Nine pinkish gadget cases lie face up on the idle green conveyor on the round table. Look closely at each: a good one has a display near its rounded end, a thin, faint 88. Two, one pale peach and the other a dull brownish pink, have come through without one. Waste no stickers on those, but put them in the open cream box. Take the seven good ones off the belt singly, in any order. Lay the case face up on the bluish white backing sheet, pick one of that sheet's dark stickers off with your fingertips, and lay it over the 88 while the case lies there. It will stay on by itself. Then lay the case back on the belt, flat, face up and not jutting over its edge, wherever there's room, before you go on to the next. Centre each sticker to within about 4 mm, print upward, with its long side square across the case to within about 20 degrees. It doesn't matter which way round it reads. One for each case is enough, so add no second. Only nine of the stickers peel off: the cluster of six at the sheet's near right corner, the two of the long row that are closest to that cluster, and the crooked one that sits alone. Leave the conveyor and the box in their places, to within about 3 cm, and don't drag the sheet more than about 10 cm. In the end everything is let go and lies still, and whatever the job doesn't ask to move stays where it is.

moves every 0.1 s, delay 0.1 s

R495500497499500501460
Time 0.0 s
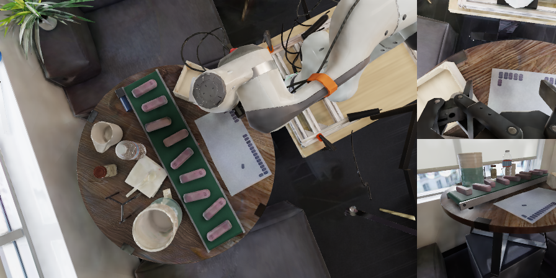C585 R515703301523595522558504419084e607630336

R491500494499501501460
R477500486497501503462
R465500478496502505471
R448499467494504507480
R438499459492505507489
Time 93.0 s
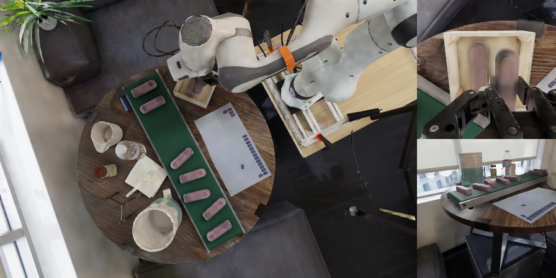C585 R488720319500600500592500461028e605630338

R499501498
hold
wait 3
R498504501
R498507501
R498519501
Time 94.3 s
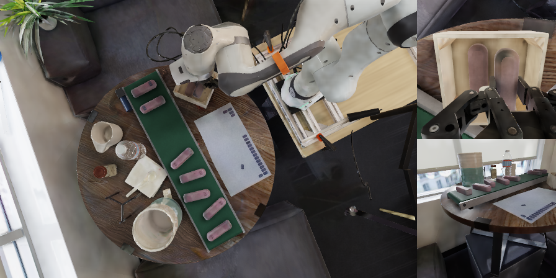C585 R488730319499600500592501461028e602630338

R499516500
R499508500
R499503501
hold
hold
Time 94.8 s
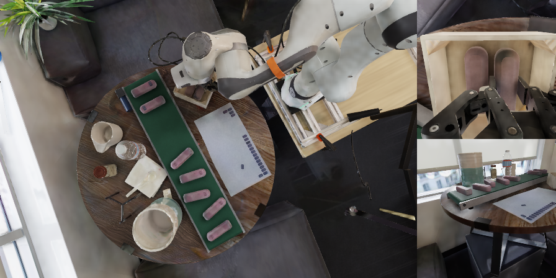C585 R488737319500600500592500461028e600629337

hold
R499501501500500499514
R499501501500500499510
R499501500500500499510
hold
hold
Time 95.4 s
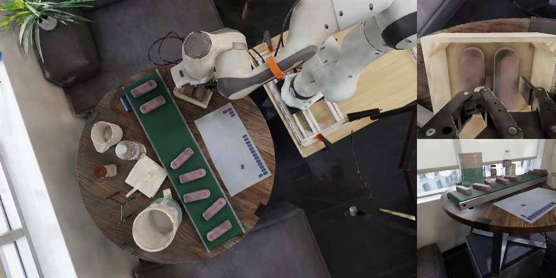C585 R488737319500600500592500461039e599629337

hold
hold
hold
hold
hold
hold
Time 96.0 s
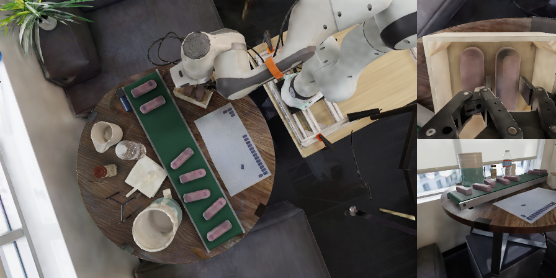C585 R487737319500600501592500461039e599629337

R502494499
R502489499
R502474499
R504461499
R504454496
R505452493
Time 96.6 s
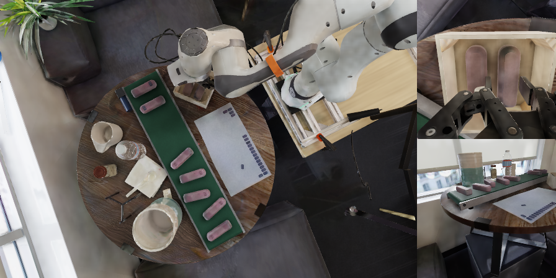C585 R486731319500600501592500461039e599629337

R503464480499503500500
R500477467499506500500
R495489447500510499500
R491497432500514498500
R486501422500516498500
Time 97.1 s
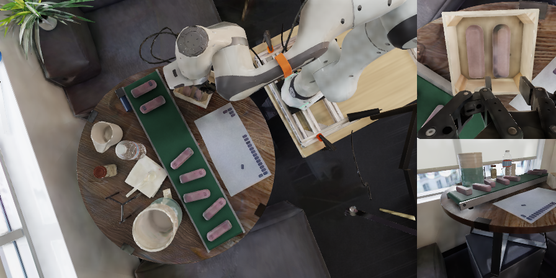C585 R484720310498600500591502458039e600629336

R482502418500517498500
R479503417500518498500
R477502417500519498500
R476502417500519498500
R476502417500519498500
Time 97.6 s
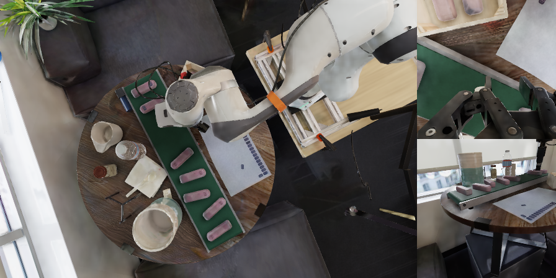C585 R479720279498600500581501442039e588630327

R479501425500517497500
R481501433500516497500
R485500450500513497500
R489500465500510497500
R495499481500508497500
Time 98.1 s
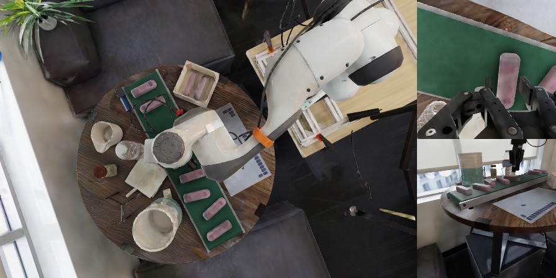C585 R471721254498600500571501430039e575633316

R499499491500506498500
R502498496500505498500
R504498497500504498500
R505498498500503498500
R505499498500503498500
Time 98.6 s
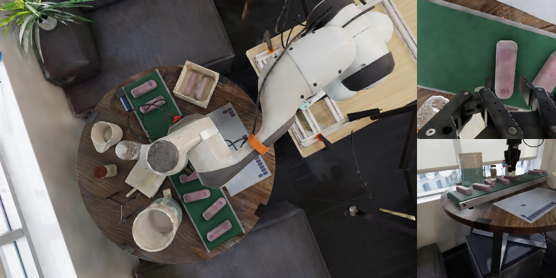C585 R469721251498600500569501428039e572635314

R504500498500503498500
R503500499
hold
hold
hold
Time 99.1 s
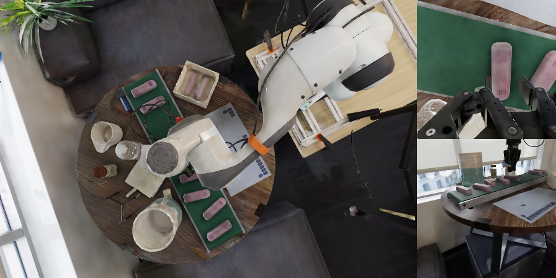C585 R471720250500600500567500426039e572635314

hold
R499504501500499500506
R500508501500498500506
R500519501500498500505
R500530501
R499531501
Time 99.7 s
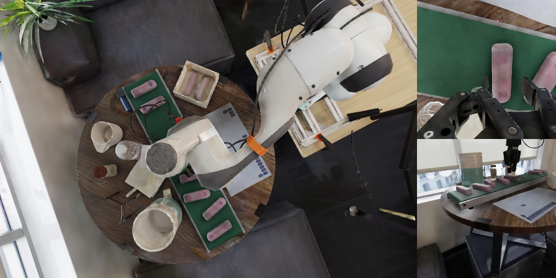C585 R471722250501600501567500425045e571635313

R498529500
R498519500499498502500
R499509500498498503500
R499503500498498503500
R499501501498498503500
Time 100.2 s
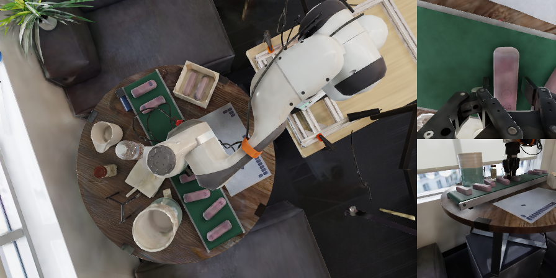C585 R471731250503600502567499425045e569637312

R500501501498498503500
R500501501498498503500
R501501501499498502500
R502500502
R502499502
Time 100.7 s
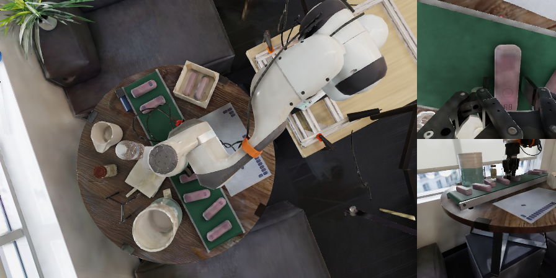C585 R470731250501600501567500426045e569636312

R502498502
R501499501
hold
hold
hold
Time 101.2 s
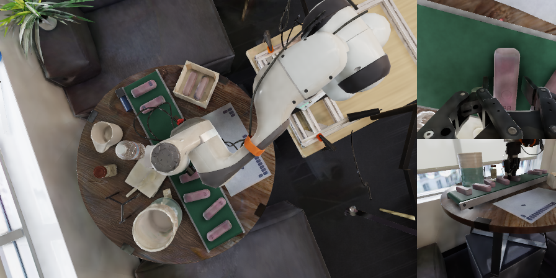C585 R471731250501600500568500427045e570636313

hold
R498501500500500500460
R498501500500500500460
R498500500500500500460
R499500500500500500467
R499495499500500500471
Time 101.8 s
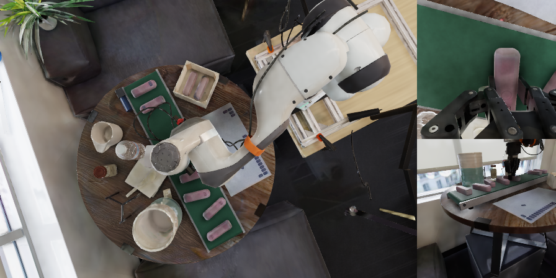C585 R471731251501600500568500427030e570636313

R499490499500500500471
R499477500500501500471
R500465500
R507463505500509499490
R514466510501516499490
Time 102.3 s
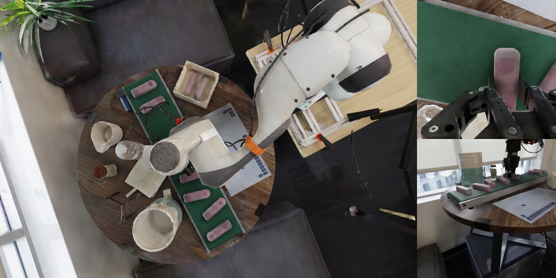C585 R470726250499600499568500426030e571635314

R525477519501530498490
R534487525501541498490
R544494533501551498490
R550497538501558498490
R553497541501561499490
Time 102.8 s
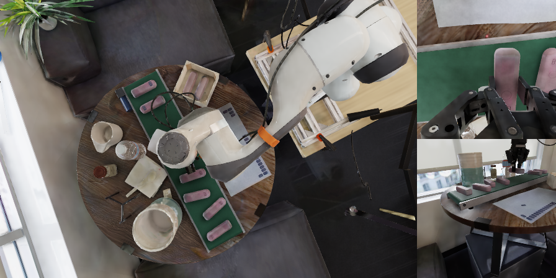C585 R476720254499600499538500408030e577633318

R553496542501563500490
R552497542500563500490
R551498542500563501490
R549506539500561502490
R548514536500559502490
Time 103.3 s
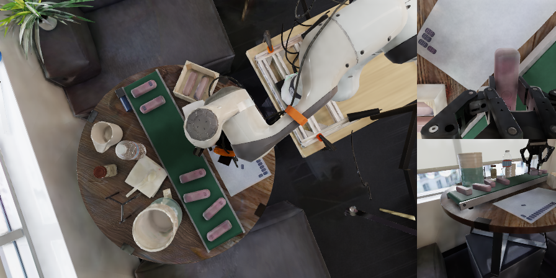C585 R492720268502600500462501407030e594629328

R541527530500550502490
R535538524500542501490
R524543515499529501490
R516545508499519500490
R509536503499511500490
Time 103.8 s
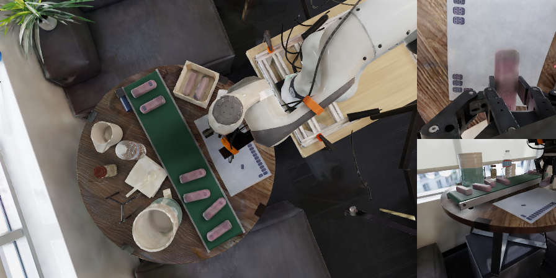C585 R506730279500600501417501444030e607630333

R505526500499507500490
R502515498499505500490
R500507497499504500490
R500502496499503500490
R500499496499503499490
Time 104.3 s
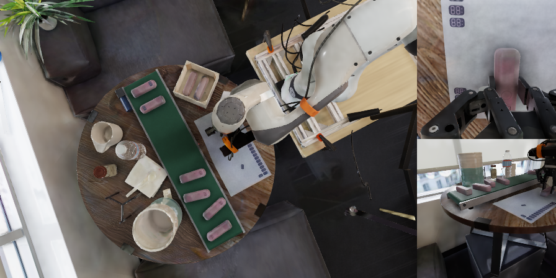C585 R508741281500600501414500449030e607629332

R500500496499503499490
R500499497499503499490
R500499497499503499490
R500499497499503499490
R500499497
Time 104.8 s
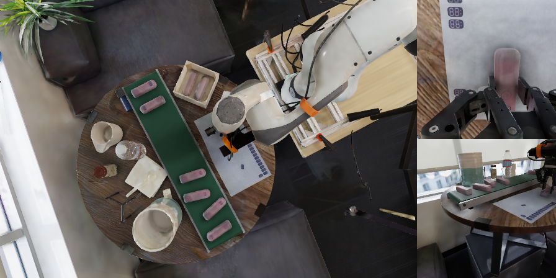C585 R508741281500600500413500450030e607629332

R500499498
hold
hold
hold
hold
hold
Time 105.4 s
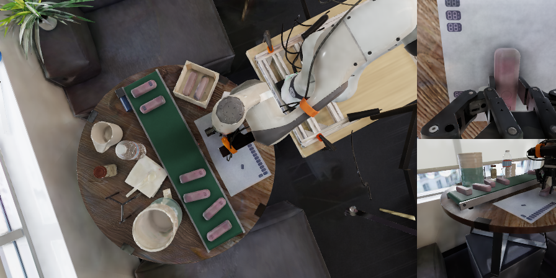C585 R508741280500600500412500452030e606629332

hold
hold
hold
R501500501500500500515
R501500501500500500515
R501500501500500500515
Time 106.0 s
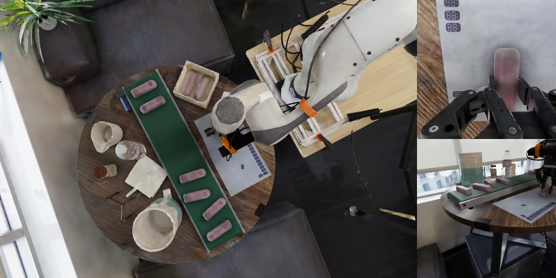C585 R508741280500600500412500452033e606629332

R501500501500500500509
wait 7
R501495501
R501489501
R501478501
R500468500
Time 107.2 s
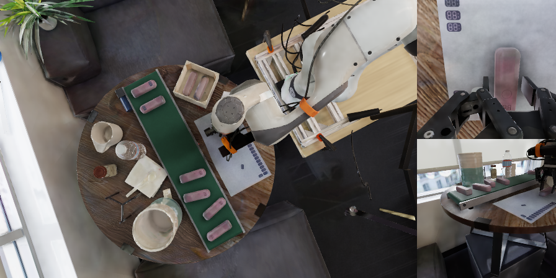C585 R508740280500600500412500452045e606629332

R505469505
R510475509
R521485520
R531492529
R533503532
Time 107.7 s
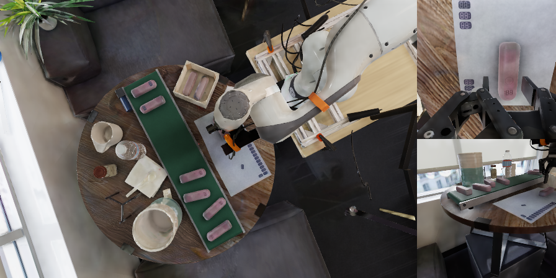C585 R511731282501600500412501453045e613631335

R533510532
R524521523
R516530515
R506529508499497502500
R500526503499497502500
